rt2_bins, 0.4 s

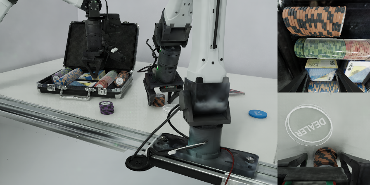R 255 -192 14, 24 24 -94, -71 71 0, 61. L 332 103 51, 5 -1 -100, -96 -29 -5, 64. Camera -497 -514 318, 84 44 -32, 47 -88 1

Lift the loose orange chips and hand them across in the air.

0 127 127 128 128 128 128 109 128 128 128 128 128 128 89
